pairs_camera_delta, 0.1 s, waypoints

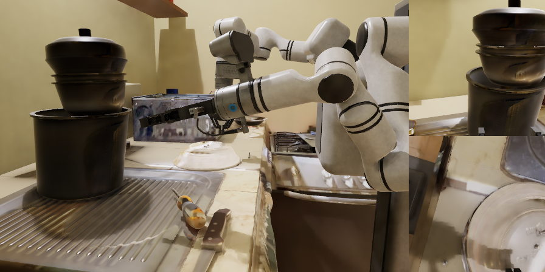R 55 -11 1006, -4 99 12, -100 -3 -9, 5. L -94 -32 616, -86 17 47, 45 -18 88, 62. Camera 262, -1 -98 -18

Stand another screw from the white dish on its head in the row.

R: position x=+31 y=-7 z=+26 rotation rx=-11.7 ry=+8.5 rz=+9.9 grip=-5
